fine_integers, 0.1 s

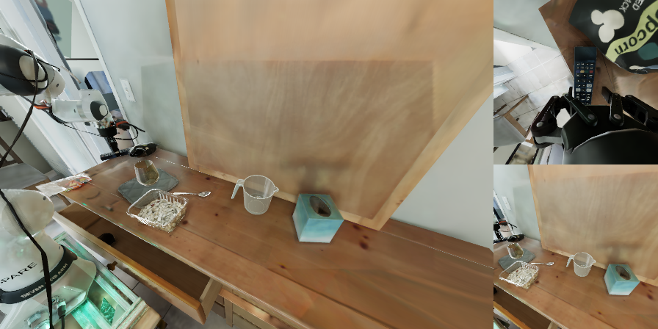R 462 462 25, -1 0 -100, -36 -93 0, 71. Camera 77 -567 536, 75 34 -57, 45 -89 5
46197,46220,2548,30870,-5810,-237,7059

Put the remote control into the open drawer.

46888,46587,2070,30868,-5970,59,2985
